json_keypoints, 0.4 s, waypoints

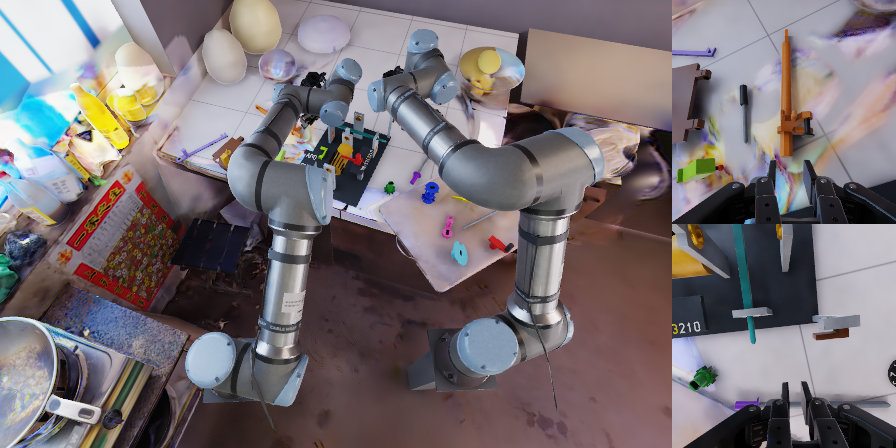R 715 -231 153, 1 -1 -100, 84 -55 1, 15. L 809 102 86, 18 48 -86, 69 -68 -23, 30. Camera -122 18 1068, 47 0 -89, -4 -100 -2
{"right": {"points": [714.2, -230.3, 273.2, 700.5, -221.5, 153.0, 730.1, -240.7, 153.4]}, "left": {"points": [786.5, 44.3, 189.1, 826.0, 84.6, 80.3, 791.3, 118.6, 91.8]}}

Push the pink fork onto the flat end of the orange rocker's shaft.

{"right": {"points": [714.2, -230.4, 273.0, 700.3, -221.4, 152.8, 730.4, -241.0, 153.3]}, "left": {"points": [799.9, 81.4, 125.1, 843.2, 118.1, 15.2, 801.2, 159.2, 28.9]}}
